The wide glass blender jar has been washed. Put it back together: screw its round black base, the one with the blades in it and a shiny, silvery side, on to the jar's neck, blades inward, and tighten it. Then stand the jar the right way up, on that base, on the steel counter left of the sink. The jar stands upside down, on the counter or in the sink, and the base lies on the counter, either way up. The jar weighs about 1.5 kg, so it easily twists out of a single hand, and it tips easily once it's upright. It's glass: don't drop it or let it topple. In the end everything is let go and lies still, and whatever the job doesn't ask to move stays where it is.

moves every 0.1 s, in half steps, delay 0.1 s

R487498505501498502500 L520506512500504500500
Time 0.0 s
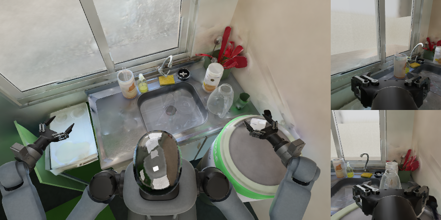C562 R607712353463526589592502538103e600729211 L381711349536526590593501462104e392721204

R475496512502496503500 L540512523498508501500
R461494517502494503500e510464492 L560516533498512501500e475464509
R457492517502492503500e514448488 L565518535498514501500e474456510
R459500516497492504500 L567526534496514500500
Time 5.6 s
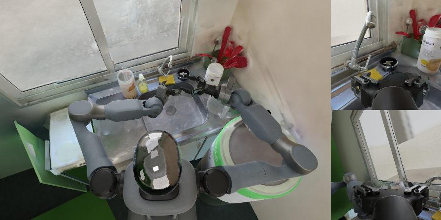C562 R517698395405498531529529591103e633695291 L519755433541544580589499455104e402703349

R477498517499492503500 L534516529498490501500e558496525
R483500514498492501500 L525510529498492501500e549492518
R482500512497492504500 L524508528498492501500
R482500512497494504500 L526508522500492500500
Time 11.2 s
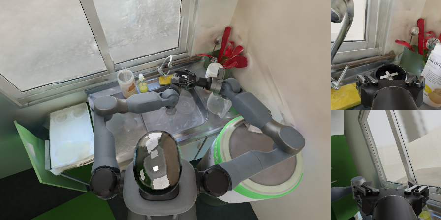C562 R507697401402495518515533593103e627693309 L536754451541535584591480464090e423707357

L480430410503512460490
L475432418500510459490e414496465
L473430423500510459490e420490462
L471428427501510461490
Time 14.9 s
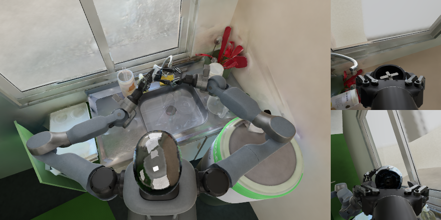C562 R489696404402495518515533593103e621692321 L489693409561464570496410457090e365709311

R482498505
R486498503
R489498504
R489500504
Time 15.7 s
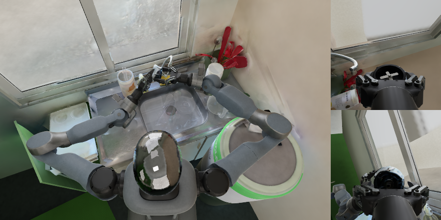C562 R483695405402495518515533593103e618691324 L489693409561464570496410457090e365709311

R499500503501500502460
R499500503501500502460
R501500502500500500467
R500498500500500500472
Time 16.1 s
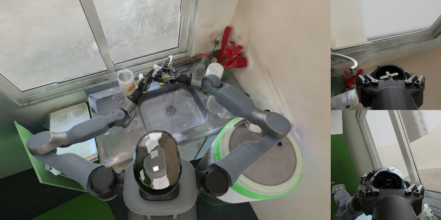C562 R483695406402494518515533593090e618692325 L489693409561464570496410457090e365709311

R500498500500500500472
R500500500500500500472
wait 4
L500500500500500500514
L500500500500500500514
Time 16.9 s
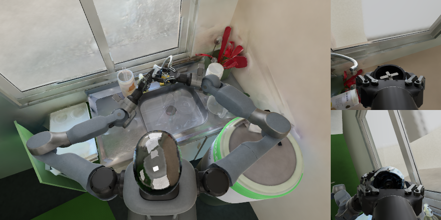C562 R483695406402494518515533593090e618692325 L489693409561464570496410457090e365709311

L500500500500500500512
hold
hold
hold
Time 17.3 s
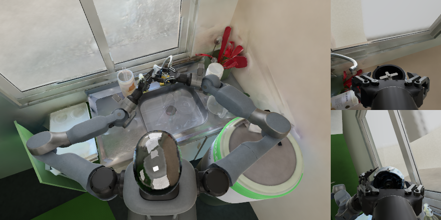C562 R483695406402495518515533593090e618692324 L489693409561463570496410457103e364709309

hold
R523502496 L486512483
R545504491 L474520466
R562518488496500484490 L485538456500502509500
R562532484490498469490 L504546450503504514500e485472474
R541510491496500480490 L506534469500504509500e493470492
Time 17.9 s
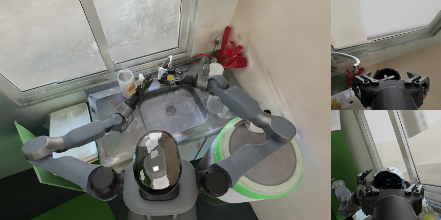C562 R492699403401503517517534592090e621691319 L486698402563465569499410455103e362708305

R531512494496500480490 L518526479502504512500
R534532490491496468490 L530532481505506518500
R541524496494496464490 L540542478506506519500
R541524500494496464490 L544540480506508519500
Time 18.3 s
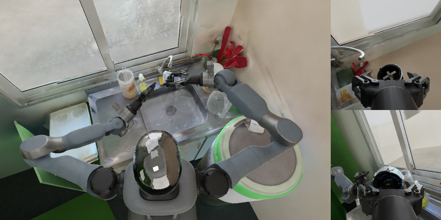C562 R499704401404524514522535591090e623686316 L491705396569470566507412453103e362705305

R542526497494496464490 L548540483507508521460e514480533
R543524499496494463490 L549540484508508523460e517478539
R547522502496494463490e478432505 L551542485508508523460
R549522502498494464490e473422506 L551542488510508522464
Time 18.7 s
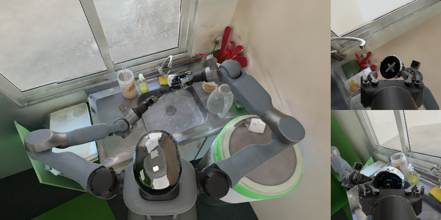C562 R507711400413549508527532591090e621679317 L502713391578478559517417447068e365702312

R558524505500492463490 L553542489512510521476
R558522505498490464490 L554542490512510521487
R536510507500496479490 L532528496505506513500
R537508509503494480490e472444499 L532526496507506512500
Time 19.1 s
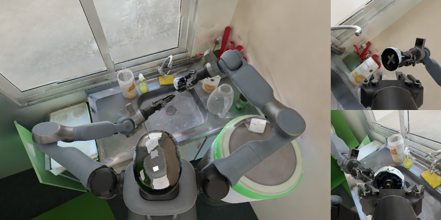C562 R518716400427569502528526592090e615667318 L513721388584486552524424439038e370701320

R553520505501488472490e460430502 L546536493510508517500
R543510508502494478490 L537528496508506514500
R547508510503494480490 L535526497510506513500
R560516505503486473490e463450503 L547536494511510517500
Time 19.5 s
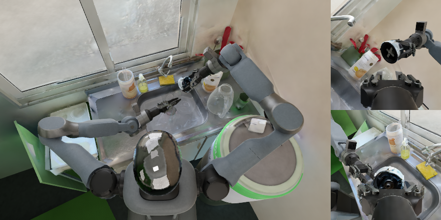C562 R526719400439579499525521594090e609657319 L522727386588491546528431434038e374700327

R543508508504490479490e461446499 L539528497508508514500
R551506510504490479490 L537528500510506513500
R567512509504486475490 L548534496513510516500e536504535
R551508510504490482490 L539528497510508513500e529506527
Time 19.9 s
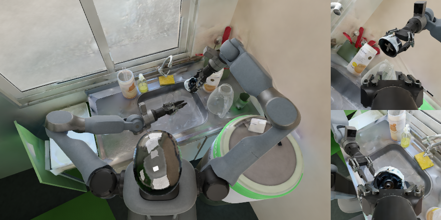C562 R537722401453588495518515597090e603649320 L531733383592498539530439426038e381699334

R551504509505488484490e470470500 L538528502510506513500
R568508510506482478490e466468501 L550534495513510516500
R559504511505486481490 L542528497511510512500
R557504512506486485490 L539528504510508510500
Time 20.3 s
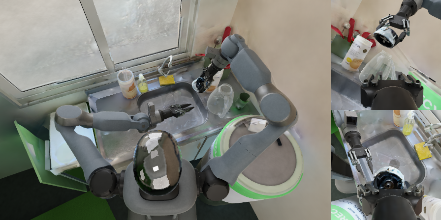C562 R548724403467594494508509599090e597645320 L541739381595504532529448420038e389699341

R566506511506480483490 L547532502512510514500
R561504512506484485490e480484502 L542528497511510512500
R559504511504484486490e479484503 L539526504511508512500
R572502515506480485490 L545532503511510512500
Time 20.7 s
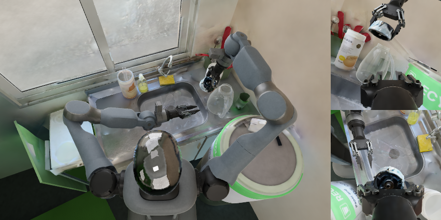C562 R560725405478597494495505600090e595643321 L550745380596509525527457414038e397698347

R565500514507482487490 L542524502512508509500
R565502514505482488490 L539526504512508509500
R571502513505480488490e488492502 L544528501513510511500
R570502514504482491490e485490502 L543526503512510509500
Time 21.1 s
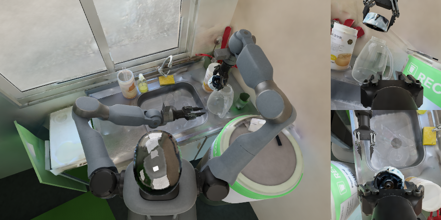C562 R573725408488599495480502598090e594643322 L560750379597515519523467409038e407697352

R570498514504480491490 L540524505512508509500e541508516
R569496517506478490490 L540526505512508509500
R567500513504482491490 L539522504509508509500
R541500507503490496490e486492503 L524514505506504506500
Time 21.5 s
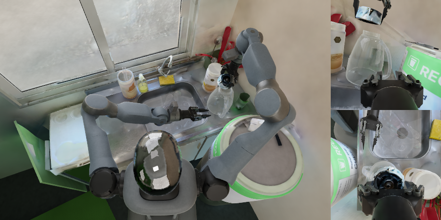C562 R586725411495600498464500593090e593642322 L569755378597520513518476405038e415698355

R535500506501492497490e482490505 L517510506505504504500
R539496508502490495490 L517512506506504503500e512518505
R537496509503492496490 L518510504506504503500e511522503
R530500504501494497490 L515510506
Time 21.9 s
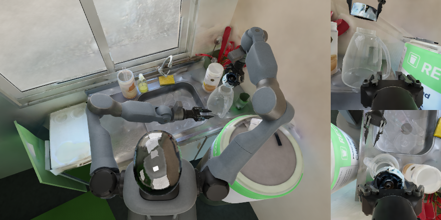C562 R593725412497600499456500590090e591642323 L573757378597523510515480403038e420699357

R526500502501494497490 L512506505503502501500
R523500503e490496503 L509506504
R518502504500496500490e487494505 L506506503502502503500
R515500503 L505508502
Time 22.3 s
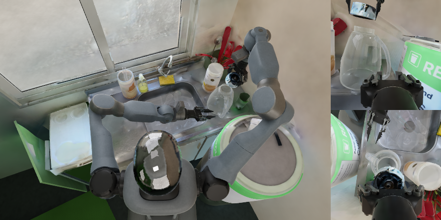C562 R597725413498600499452500588090e591642324 L576758378597524509513482403038e422701357

R515500503501498497490 L505504504e500516500
R513500502 L505504504503500501500e497520499
R515500503501498497490 L506504506
R513500502 L502502508
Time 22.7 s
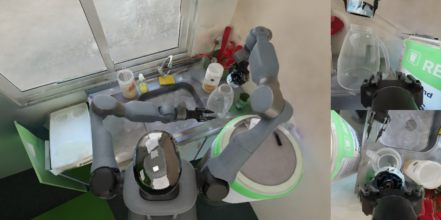C562 R599724413499600499450500587090e590642324 L577759377597525508512483402038e423702357

R507502501 L500502504
R504502500 L500502504
R504502500 L500502504
R503502498 L499502503
R503502498 L499500503
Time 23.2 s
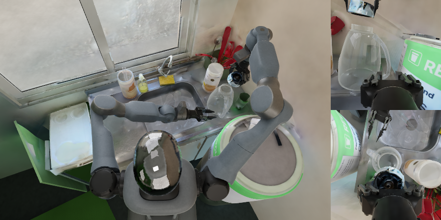C562 R600724414500600500450500586090e590642324 L577760378597525508513484402038e423703357

R503502498
R503500501
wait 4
R485500490500502500490 L507504501500502500494
R471500482500506500490 L514506501500502500494
R454500471 L529508502501502502495
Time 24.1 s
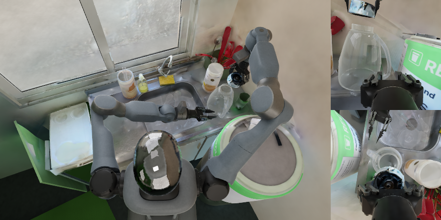C562 R598725413500600499451500587090e590641323 L578760378597525508512484402035e424703358

R443502463 L538510502
R452514467500494500490 L540508503
R469524476500490500490 L539512504e531526503
R488530486e491492496 L540510505e533528502
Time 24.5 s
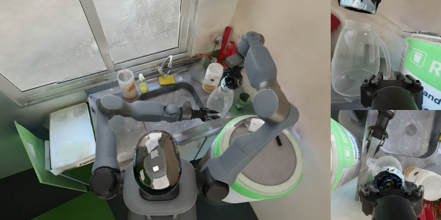C562 R589727407500600500451500587090e590636318 L585762378596525507511484402032e431705359

R497528495e490496503 L540512505
R499520498499508498490 L541510507
R499516498500512500490 L536510507
R497510499500508500490 L524506505
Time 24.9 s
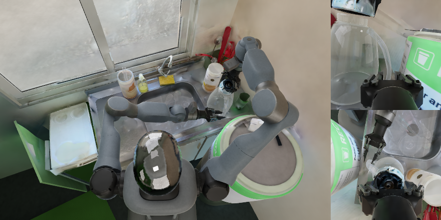C562 R589732406500600500453500588090e589636318 L593764379596525507511484402032e438709359

R498512501498510501490 L508502502
R498516501498514501490
R500520500498510501490e483496510
R500518500e482494508
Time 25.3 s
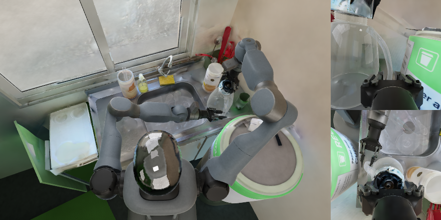C562 R589734407499600500460499592090e588636319 L595765380596525507512484402032e440710359

R500510500
R500510500
R500510500
R499512498
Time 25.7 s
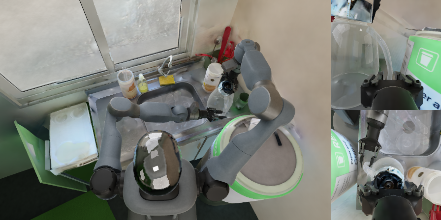C562 R589736407499600500461500592090e586635320 L595765380596525508512484402032e440710359

R500510500
R500512500
R500512500e489496504
R499512498e487496505
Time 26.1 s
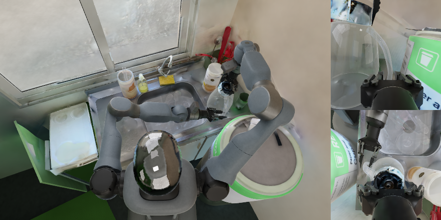C562 R589737407499600500461500592090e586636320 L595765380596525508512484402032e440710359

R499512498
R499512498
R499512498
R499512498
R499512498
R499512498
R499512498
R499512498
R499512498
R499512498
R499512498
R499512498
R499512498
R499508498500508500490
R499504498500516500490
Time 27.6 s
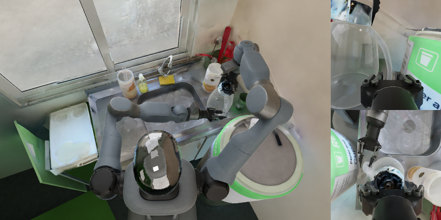C562 R589737407499600500462500592090e584635320 L595765379596525507512484402032e440710359

R499500498500518500490
R499500498500530500490
R500502500499544498490
R500502500499548498490
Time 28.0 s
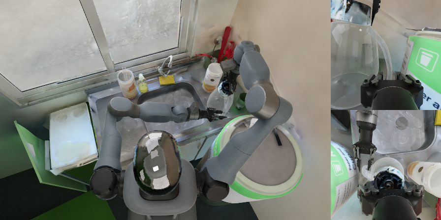C562 R589737407499600500481500598090e583634320 L595765379596525507512484402032e440710359

R500502500500546500490
R500502500500546500490 L502500499
R500500500500548500490
R500500500500548500490
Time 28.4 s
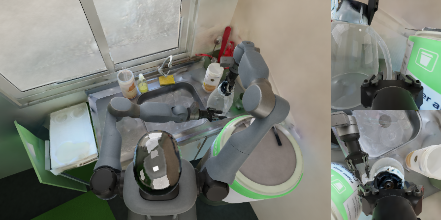C562 R589737407499600500517500599090e581633321 L596765379596525507512484402032e440710359

R500502500500546500490
R500502500500546500490 L499500503498500501468
R501500502500546500490 L499500503498500501468
R499500503506538506490 L500500500500500500479
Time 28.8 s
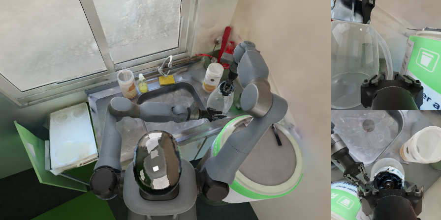C562 R589737407499600500550501586090e580632321 L595765380596526507512483402021e440710359

R499502503510528513490 L502498499502500499480e497510499
R499502503514526517490e520490470 L502498499500500500480
R499500503516526516490e512486468 L502498499499500498480
R499500503517526514490
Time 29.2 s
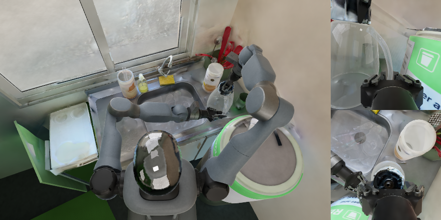C562 R589737407490599508569501573090e583631316 L595765380596526508512484402020e440711359

R499500503517526514490
R497500504517524514490
R498498505518524513490e498482464
R498498505520526512490e486476467
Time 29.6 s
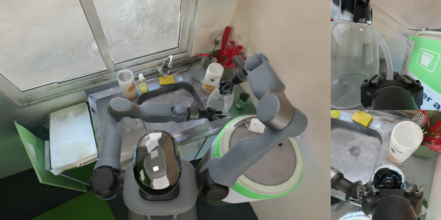C562 R589737408483596522581501558090e588630308 L596765380596525508512484402020e440712359

R499498503519526510490
R499498503521524509490
R499498503521524509490e501486461
R499498503512516505490e489488481
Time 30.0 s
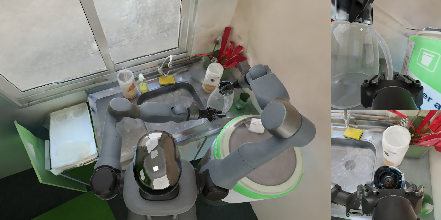C562 R589737408482590539591500542090e589626300 L595765380596525508512484402020e440712359

R496498500 L503500494
R494498501 L503500494
R494498501 L503500494
R494498501 L503500494
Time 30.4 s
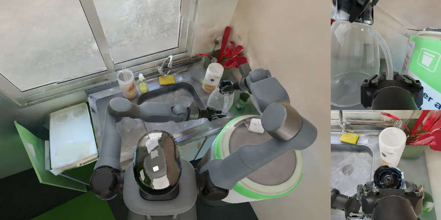C562 R590737408483589542593500537090e588625298 L595765380596525508512484402020e439712359

R494498501 L503500494
R494498501 L503500494
R494498501 L503500494
R494498501 L503500494
R494498501 L503500494
R494498501 L503500494
R494498501 L503500494
R494498501 L503500494
R497500502 L501500497
R500500500 L498502501
R500500500501498502515
R498500501501498502515e491496505
R500500500500500500513e489496504
R505502497499500498505
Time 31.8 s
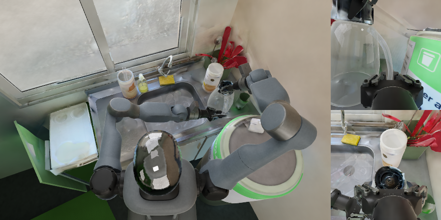C562 R589737409482588543593501538101e587625299 L595765380597525508512484402020e439712359

R505504497
hold
hold
R503488494505496502500
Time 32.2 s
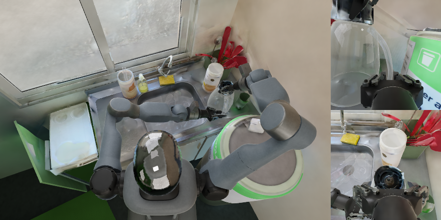C562 R589737408482589543593500538103e587625298 L595765380597525508512484402020e439712359

R506476490511492503500
R508470486519484510500
R509472483524478514500
R512482484522478515500
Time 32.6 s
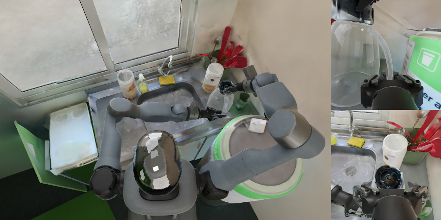C562 R590733407474583550588500547103e593626292 L595765380597525507512484402020e439712359

R509486491524476514500
R510492497523476517500
R511496499521476518500
R509500504520474516500
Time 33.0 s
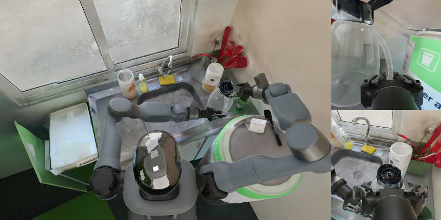C562 R591731404455570555578501562103e605635285 L595765380597525507512484402020e439712359

R508502507519474517500
R502508512516474516500
R498510517516474516500
R486516524510478510500e535562538
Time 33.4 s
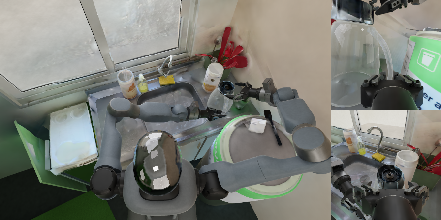C562 R590732405436556552564501577103e616647288 L595765380597525507512484402020e439712359

R479524528504484503500e516544546
R476514523503488501500
R483514514500492500500
R489512509500494500500
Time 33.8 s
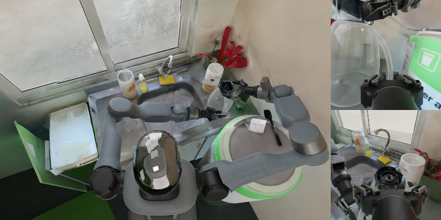C562 R586735409429553546555500584103e620655295 L595765380597525507512484402020e439712359

R489506509
R494502506500498500460
R497498504500498500460
R499498503500500500467
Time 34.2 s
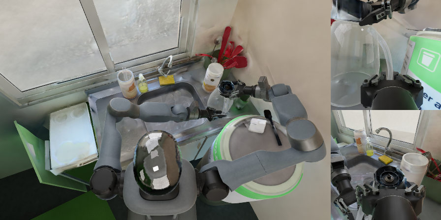C562 R584737410428553544552500585092e620656298 L595765380597525507512484402020e439712359

R498498501500500500472
R498498501500500500472
R498498501500500500472
R495488498 L495490496
R492478493 L492478493
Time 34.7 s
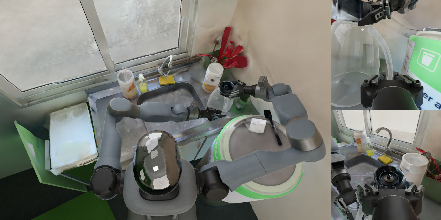C562 R584737410428553544552500585090e619656298 L595765380597525507512484402020e438711359

R462446489503502501490 L464446485
R433416487505504502490 L438416487
R424410492514500501490 L436416499510498497490
R435428490516498500490 L448440501514498497490
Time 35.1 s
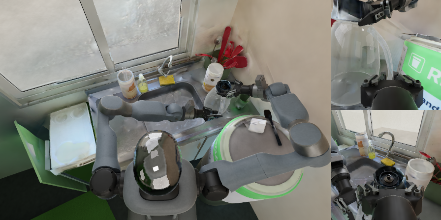C562 R576729407429553546554500584090e618651292 L586757377596527507512484402020e429706358

R439444486516498500490e505494451 L452454497514498497490
R457456492513498502490e509502463 L470462499511498496490e460492490
R453454494515498503490 L468462504514498497490e459494488
R442448491519498501490 L457460505517498497490
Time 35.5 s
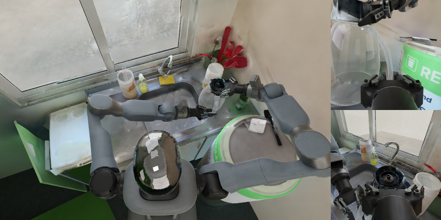C562 R566721404429550549554494584090e618648283 L576752377596526511513493401020e419701356

R436440488523496501490 L451456507519498497490
R453454490517496502490e504504470 L468464504513498495490
R460464490514496501490e507508476 L474470503511498496490
R462464494515496503490 L473472506511498496490
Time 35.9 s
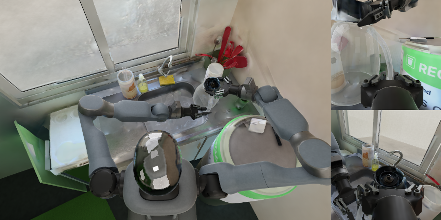C562 R557715402428545553552485584090e618647278 L567748377596525514514502401020e410698353

R463460495515496503490 L476468506511498496490
R470466496513498502490 L481472506511498496490
R474468498513498502490 L485474506510498497490
R479470500511498503490 L490476506507500496490
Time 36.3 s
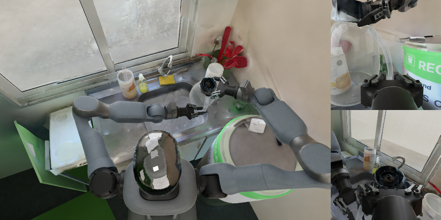C562 R551712400427542554551480584090e618648275 L562746378596524517515509402020e406696351

R484472500510500501490 L494476506507500496490
R484474500510500501490 L496476505507498496490
R485474502508498502490 L496476505505498497490
R485474502508498502490 L496476505504500495490
